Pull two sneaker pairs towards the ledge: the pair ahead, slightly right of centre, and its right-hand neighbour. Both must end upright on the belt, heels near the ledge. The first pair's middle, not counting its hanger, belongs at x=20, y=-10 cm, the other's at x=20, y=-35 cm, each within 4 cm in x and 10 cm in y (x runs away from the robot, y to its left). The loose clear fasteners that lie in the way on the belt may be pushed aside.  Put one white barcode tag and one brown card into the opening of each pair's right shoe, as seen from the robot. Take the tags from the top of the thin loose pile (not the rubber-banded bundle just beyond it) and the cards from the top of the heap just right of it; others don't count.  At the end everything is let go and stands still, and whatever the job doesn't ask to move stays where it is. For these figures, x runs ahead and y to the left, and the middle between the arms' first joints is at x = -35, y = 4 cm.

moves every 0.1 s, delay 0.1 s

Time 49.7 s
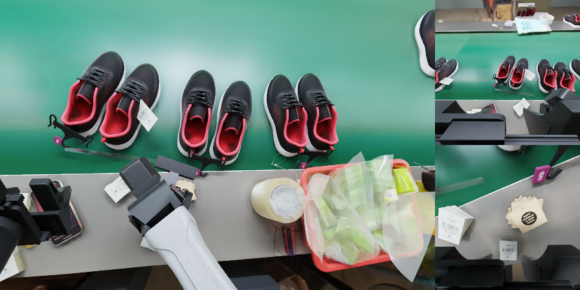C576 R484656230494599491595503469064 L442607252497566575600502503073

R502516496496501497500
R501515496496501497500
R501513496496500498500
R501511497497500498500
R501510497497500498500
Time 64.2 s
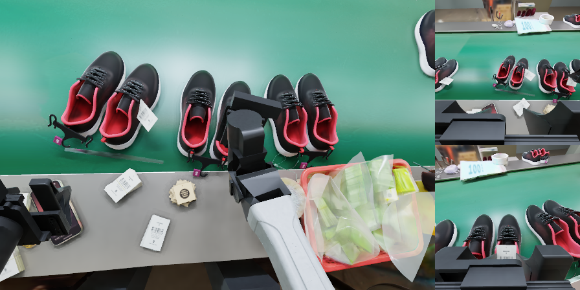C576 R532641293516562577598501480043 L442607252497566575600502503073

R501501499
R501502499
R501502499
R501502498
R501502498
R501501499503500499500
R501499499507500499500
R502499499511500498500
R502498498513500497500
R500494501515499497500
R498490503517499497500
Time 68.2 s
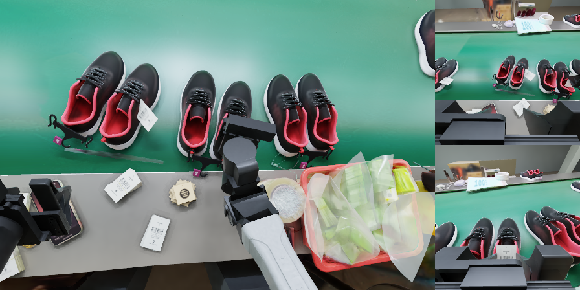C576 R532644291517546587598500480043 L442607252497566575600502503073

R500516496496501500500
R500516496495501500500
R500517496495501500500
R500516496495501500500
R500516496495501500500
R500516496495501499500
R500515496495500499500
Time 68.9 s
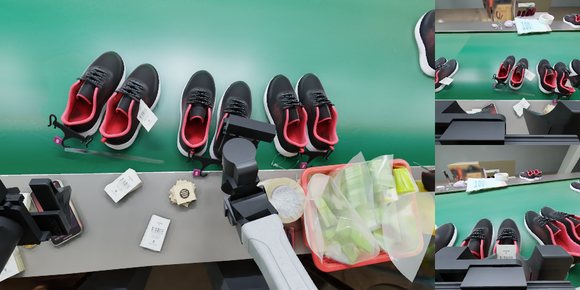C576 R533644291518546587598500480043 L442607252497566575600502503073

R500513495495500499500
R500512494495499499500
R500511494495499499500
R500511494495499499500
R500504498498500499500
R501497502501500500500
R501495503
R501493504
R501493506502500499500
R501493508
R500493510
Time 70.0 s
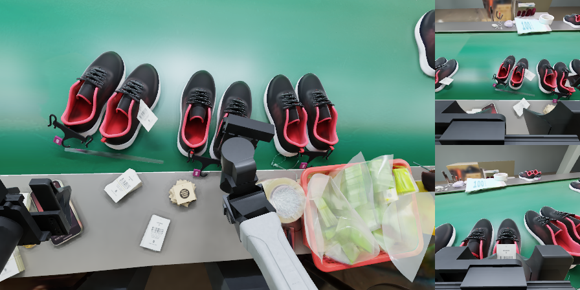C576 R533645292519545587598500479043 L442607252497566575600502503073

R500491512502499500500
R500493510
R500494509502499500500
R501491509503499500500
R501488510504499500500
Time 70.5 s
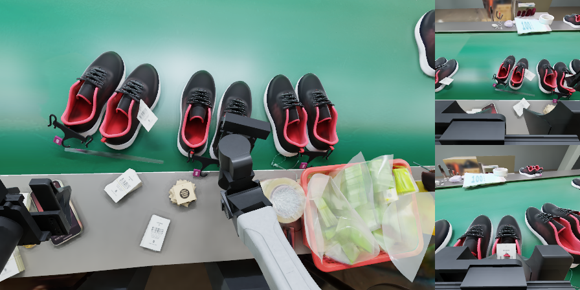C576 R532649292519549585598498479043 L442607252497566575600502503073

R501486511505499500500
R501486512505499500500
R502486512505499500500
R501486512505499500500
R501486512505499500500
R501486512505499500500
R501486512505499500500
R501486512505499500500
R501486512505499500500
R501486512505499500500
R501486511505499500514
R501486511505499500506
R501466511510499501505
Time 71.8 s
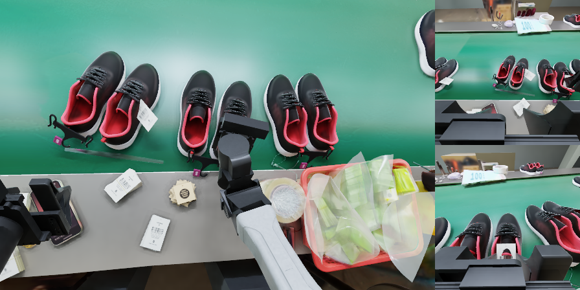C576 R532650292519550584598498479044 L442607252497566575600502503073

R500446510514499503500
R500441508516499503505
R499436507517499503505
R498435505515499504500
R497440503512499504500
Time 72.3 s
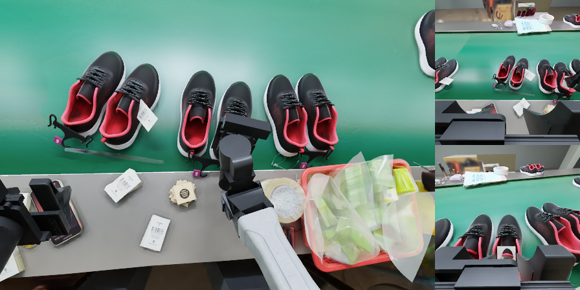C576 R532647292518549586598499480049 L442607252497566575600502503073

R493454497503496505500
R489463493496494506500
R484465491492492507493
R483464490490491508493
R482465487488491507500
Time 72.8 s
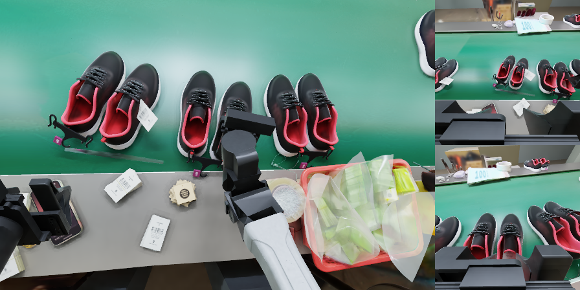C576 R530643289514556582599500483044 L442607252497566575600502503073

R483468485486491506500
R483474483485490505493
R483481482483490504495
R483490480481490503495
R483495479479489502500
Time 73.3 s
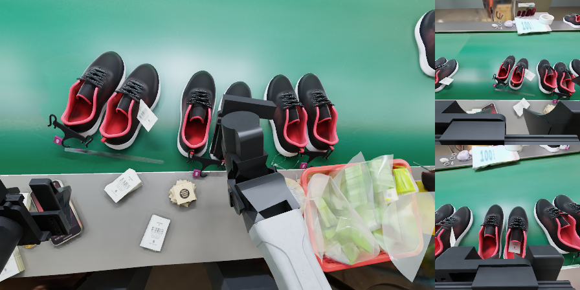C576 R525636284503572569600503492033 L442607252497566575600502503073

R483495478479489500495
R484492478479488500500
R484490479480487499495
R485490479481487498500
R485492477481487497500
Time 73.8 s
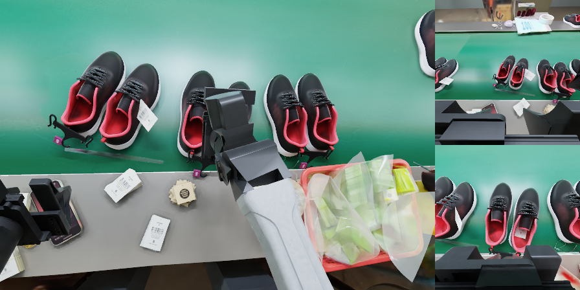C576 R518637277497591542600503502028 L442607252497566575600502503073

R485493476481487497500
R483496473482486497495
R482498471483487497495
R479502468485487498500
R478502471488489499500
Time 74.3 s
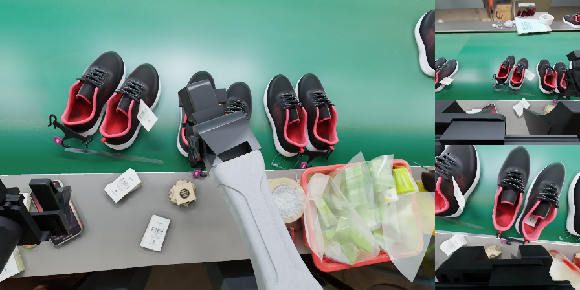C576 R510640267498599515599500515021 L442607252497566575600502503073

R481501478492491500500
R483499487497493502500
R485498494500495503500
R486498498502496504500
R488499498502496503500
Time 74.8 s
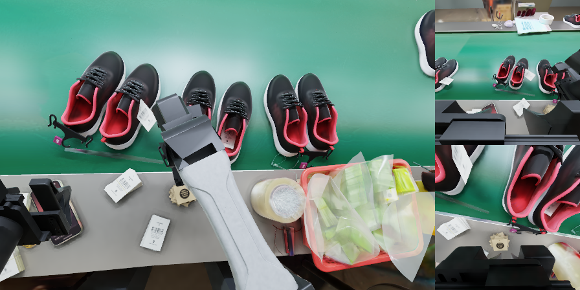C576 R505643257501600499597499524022 L442607252497566575600502503073

R489501498501497503500
R490501499501498503500
R491502500502498503500
R491503500502498503500
R490503500502498503500
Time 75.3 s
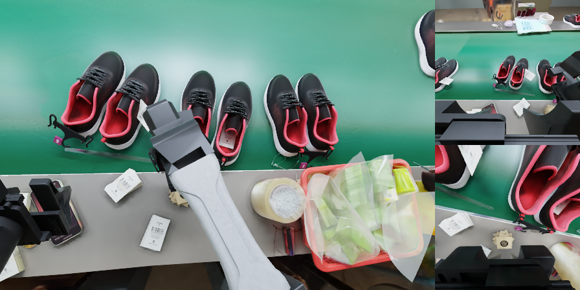C576 R502644254501600496596500527022 L442607252497566575600502503073

R490500503503499504500
R492499506504500504500
R494499507504500504500
R495499508504500504500
R495499508504500504500
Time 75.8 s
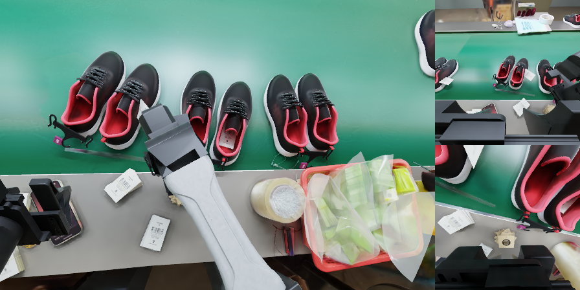C576 R500645252502600494596500528022 L442607252497566575600502503073

R495498509504500504500
R495498509505500503500
R496498509505500503500
R497498508504500502500
R498497506503500502500
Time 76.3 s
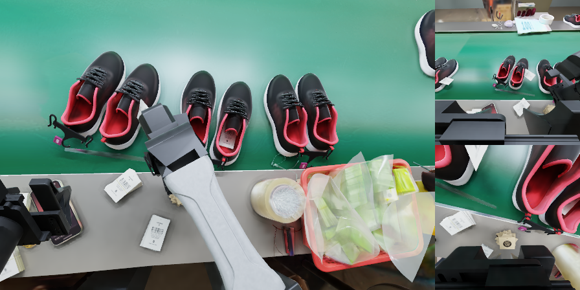C576 R500646252500600495596501528022 L442607252497566575600502503073

R499496504
R500496503
R500496501
R500496501
R500496500
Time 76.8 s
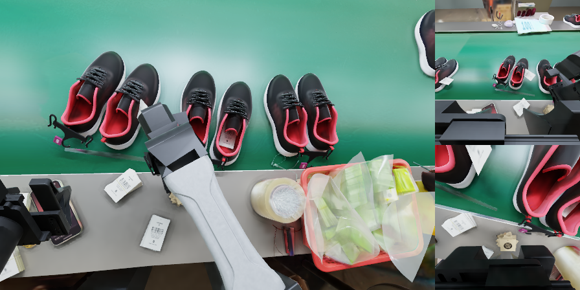C576 R499646253499600497596502528022 L442607252497566575600502503073

R500496501
R500496500
R500496500
R500496500
R500496500
R500496500
R500496500
R500496500
R500496500
R500497500
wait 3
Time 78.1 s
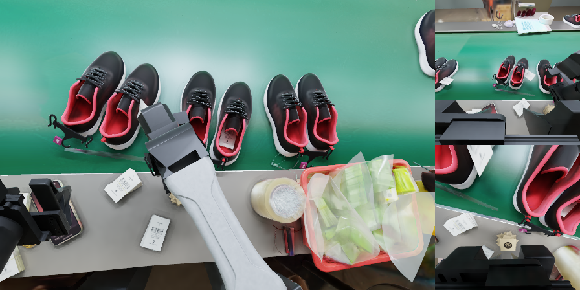C576 R499645254498600498596502528022 L442607252497566575600502503073

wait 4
R501510499497499498500
R502518499495499497500
R503524499493499496500
R503530498491499495500
R503534497490498494500
R504535495490498494500
R504529494491499495500
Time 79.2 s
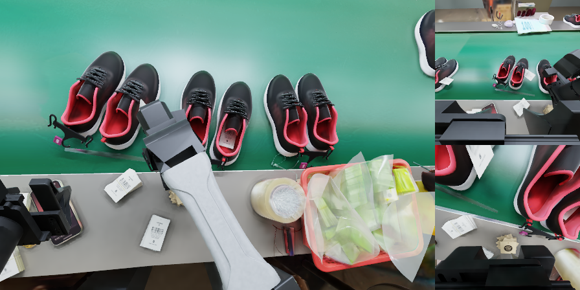C576 R498647255499600497596502529022 L442607252497566575600502503073

R504526495492499495500
R504526495492499495500
R504528495492499495500
R505529494492500495500
R505526494493500495500
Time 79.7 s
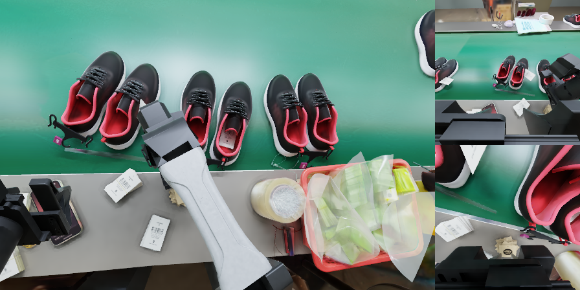C576 R498651255501600493595501530022 L442607252497566575600502503073

R504523494493500496500
R504522494493500496500
R504522494494500496500
R504522494494500496500
R504522494494500496500
R504520495494500496500
R504514496496500497500
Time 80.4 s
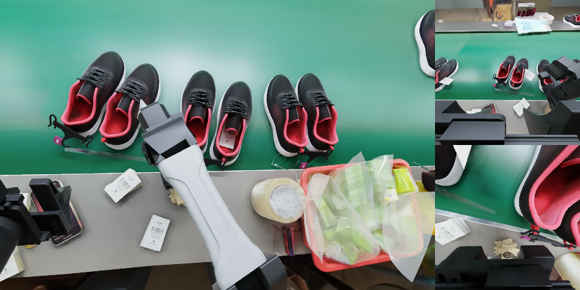C576 R499655254503599489595500530022 L442607252497566575600502503073

R503506497
R502501498
R502501498
R502501498
R500478502505500503500
R498455505511500506500
R497456505511500506500
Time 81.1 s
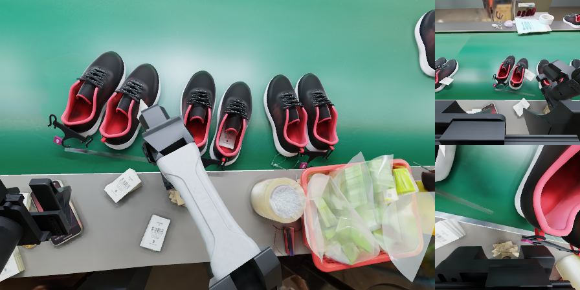C576 R499657253504599487595500530022 L442607252497566575600502503073

R497460506511500506500
R498470505508500504500
R499481503505500503500
R499486503504500502540
R499487502504500502540
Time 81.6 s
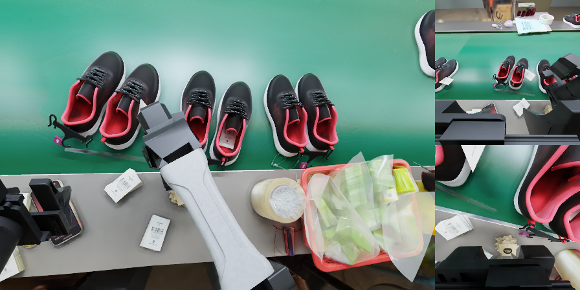C576 R499650254501600493595501530028 L442607252497566575600502503073

R499494502502500501532
R500502500500500500510
R500503500
R500508500498500499500
R500512500497500498500
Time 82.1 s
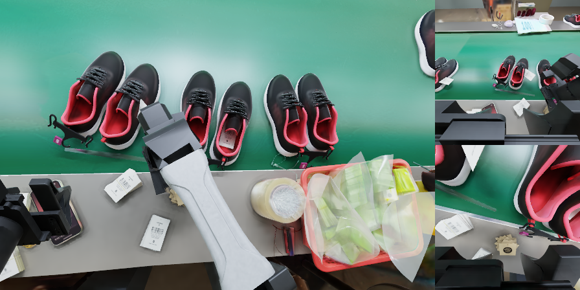C576 R499650254501600493595501530066 L442607252497566575600502503073

R500515499496500498500
R500516500496500498500
R500517500496500498500
R500517500496500498500
R500517500496500498500
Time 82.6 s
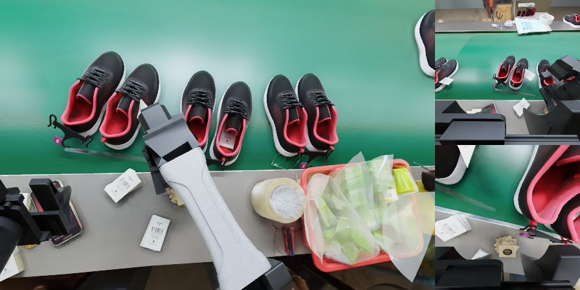C576 R499652253502600491595501530066 L442607252497566575600502503073

R500515500497500498500
R500514501497500498500
R500512501498500498500
R500512501497500498500
R500511501
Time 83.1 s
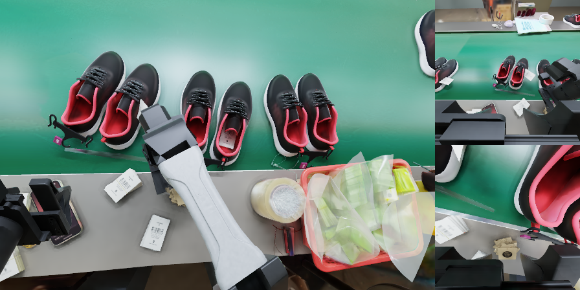C576 R499654253503599489595500530066 L442607252497566575600502503073

R500511501
R499509501
R499508502
R499509502
R499509502
R499508502
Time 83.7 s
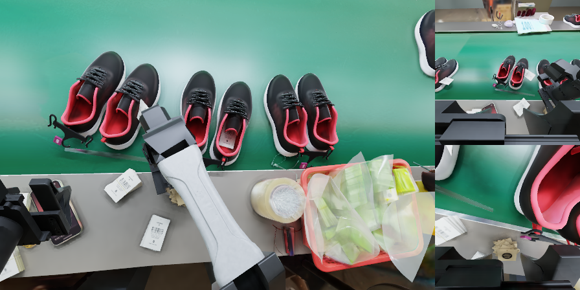C576 R500655253504599487595500530066 L442607252497566575600502503073

R498505502
R498500503
R498498503
R499498503
R499500501
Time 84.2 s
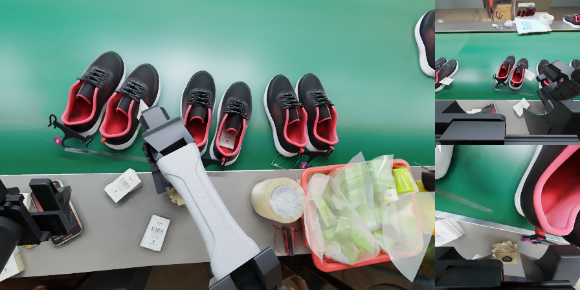C576 R499657253505599486595500530066 L442607252497566575600502503073

R499500500500500500485
R500500500500500500485
R500500500500500500489
hold
R500500500500500500493
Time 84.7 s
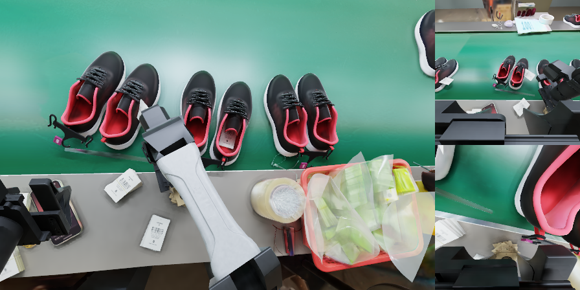C576 R499657253505599486595500530050 L442607252497566575600502503073

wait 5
R499484502504499502500
R497468505509499505500
R497463505510500506500
R497458506511500506500
R499458506511500506500
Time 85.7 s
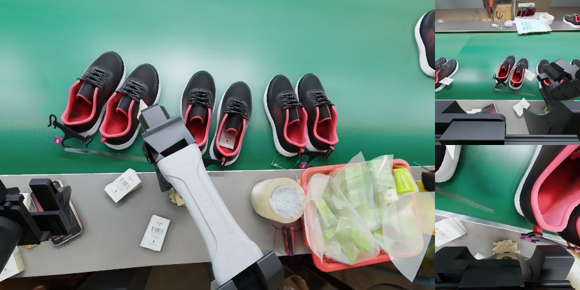C576 R499654254503599489595500530045 L442607252497566575600502503073

R501463506510500505500
R509465512512503505500
R518463519515506505500
R527461527519509504500
R533463533521511504500
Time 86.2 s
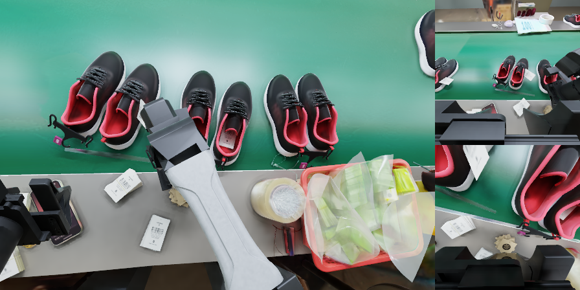C576 R499646256499600497596502529045 L442607252497566575600502503073

R527472528518509502500
R525478529519509502500
R524483529520510502500
R526485531523512503500
R526484535526514504500
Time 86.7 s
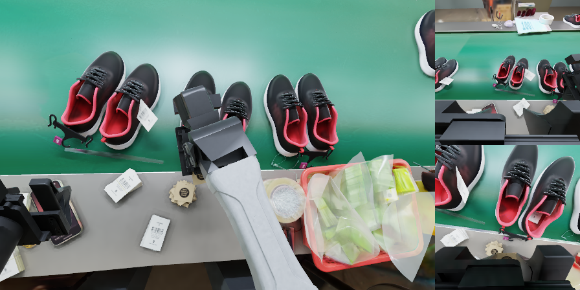C576 R510640265497599515598501518045 L442607252497566575600502503073

R526483538528516504500
R523483540529516504500
R521484541529515503500
R522485540529515503500
R522484539528515502500
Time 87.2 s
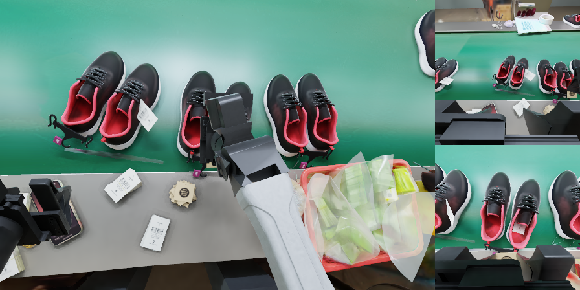C576 R521640276499592540600500501045 L442607252497566575600502503073

R521482535526514501500
R518479531524512501500
R512478523519509501500
R511478518517508501500
R511479516515508501500
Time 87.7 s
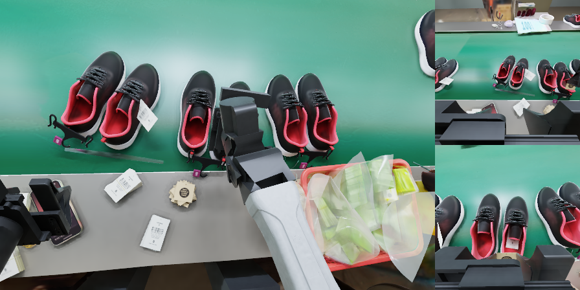C576 R526642285505582557600500490045 L442607252497566575600502503073

R512482512514508501500
R513483511513508501500
R513483510513507501500
R513481510513507501500
R512480510512507501500
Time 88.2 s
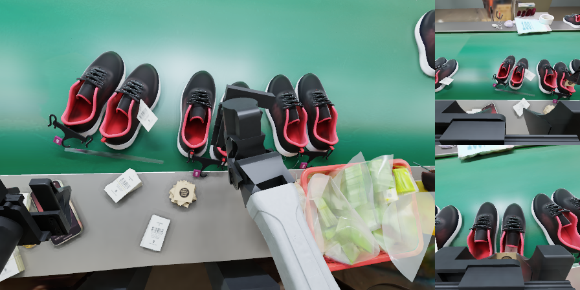C576 R528642289509577563599500486045 L442607252497566575600502503073

R510480507510506501500
R508481505509505501500
R507483502507504501500
R506484500506504502500
R506484499506503502500
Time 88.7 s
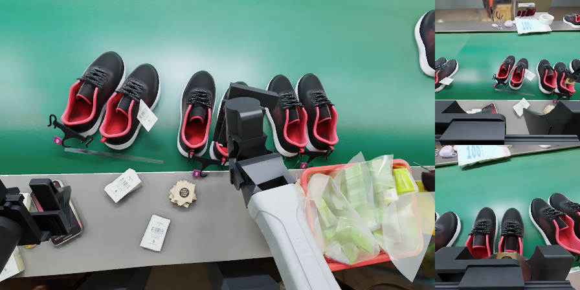C576 R530641291511574567599501483045 L442607252497566575600502503073

R506484499506503502500
R505485500505503501500
R503489502504502501500
R501496501
R500502499
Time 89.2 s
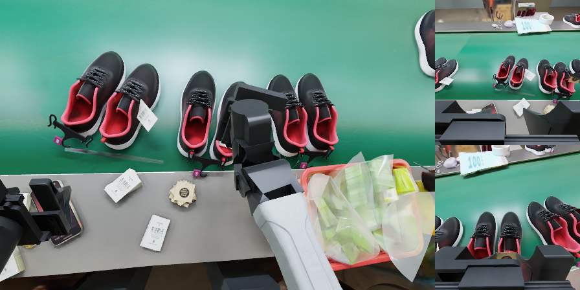C576 R531636291512570571598503481045 L442607252497566575600502503073

R501504498
R500503498
R500502499
R500502499
R500502499
R500502499
R500502499
R500502499
R500502499
R500502499
R500502499
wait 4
R502506501
R503510503498500499500
R503516503496500499500
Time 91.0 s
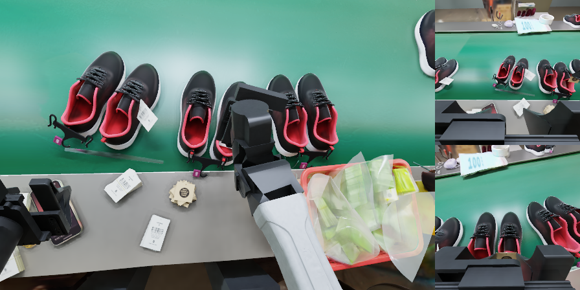C576 R531636291512570571598503480045 L442607252497566575600502503073

R502522502495500499500
R501527502494499498500
R499528501494499498500
R499525501494499499500
R499520501495499499500
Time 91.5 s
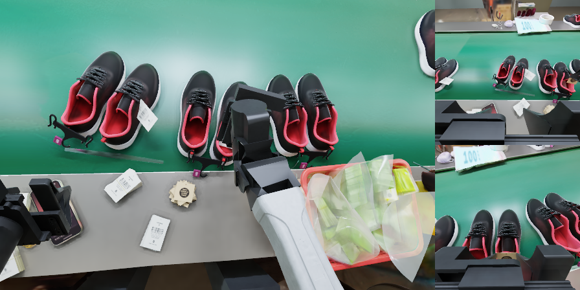C576 R532641291513572568598502479045 L442607252497566575600502503073

R499519501496499499500
R499518501496499499500
R499520501495499499500
R499522501495499499500
R499521501495499499500
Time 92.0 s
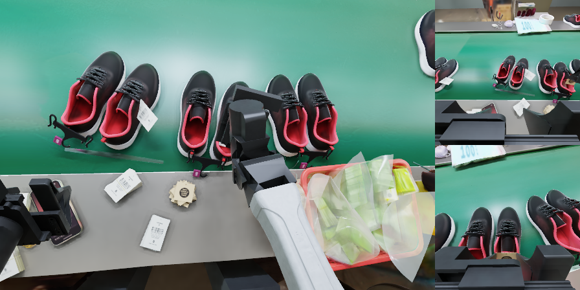C576 R532644291513574566598501479045 L442607252497566575600502503073

R499516501496499499500
R499512502497499499500
R499510502
R499510502
R499510502
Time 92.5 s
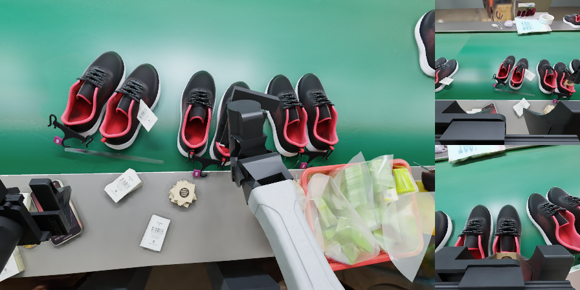C576 R532646291514575565598500479045 L442607252497566575600502503073

R499508502
R499502502
R499497503
R499494503
R499496502
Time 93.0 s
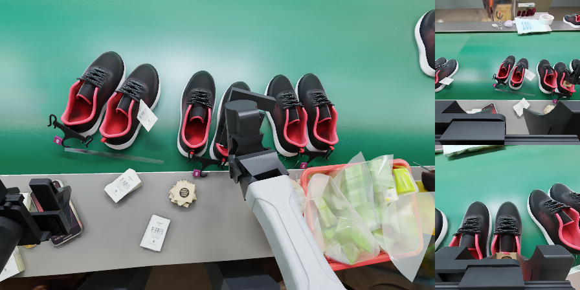C576 R532650291514577563598499479045 L442607252497566575600502503073

hold
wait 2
R499499500500500500507
R499499500500499501507
R499483500504500501506
R499467500508500502500
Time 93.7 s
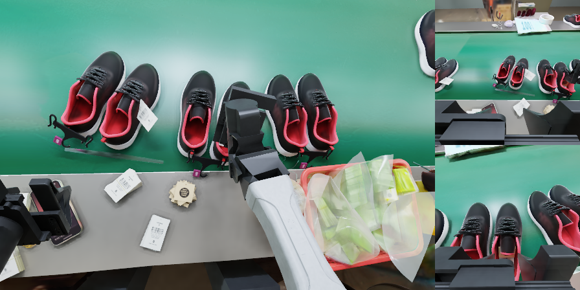C576 R532649291514576563598499480052 L442607252497566575600502503073

R499463500509500502500
R499460499510500502500
R493467492505500503500
R489478484500501503500
R480488472494501503500
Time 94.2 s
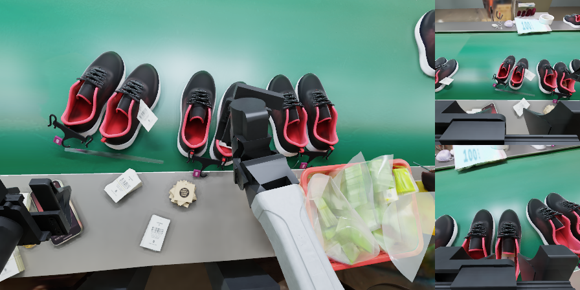C576 R532641291513573568598501480052 L442607252497566575600502503073

R472490464490502504500
R467487464490502504500
R467485462489503504506
R470486461488505504506
R473490459487506504500
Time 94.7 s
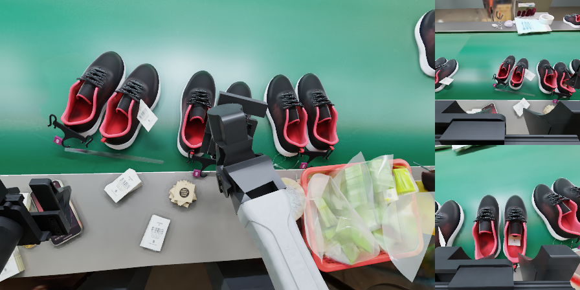C576 R523641282511581558598501481054 L442607252497566575600502503073

R472494456485506504500
R471498454484505504500
R470500455484505504500
R469503455483504504505
R468506454482504504505
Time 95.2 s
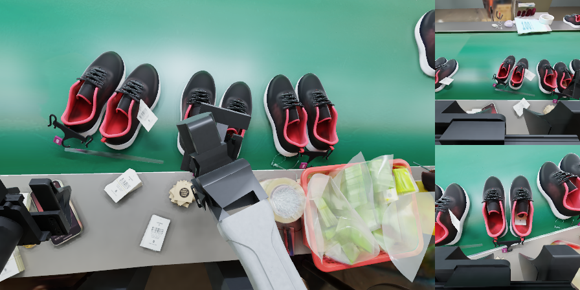C576 R512638267509590542597501477058 L442607252497566575600502503073

R469509456481504504500
R469512455481504505500
R468512455482504505500
R468511456483504506500
R467512457484503507500
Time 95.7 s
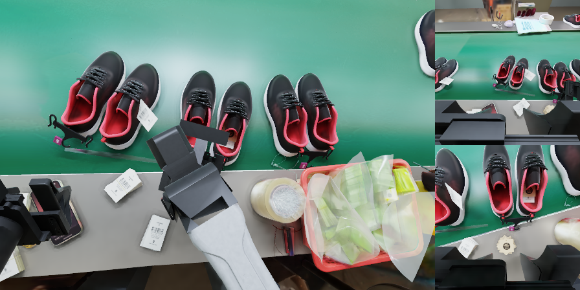C576 R501640253506597524597500476062 L442607252497566575600502503073

R466513459486503509500
R469514461487504509500
R478515468489503506500
R480513473491503506500
R482511477493503506500
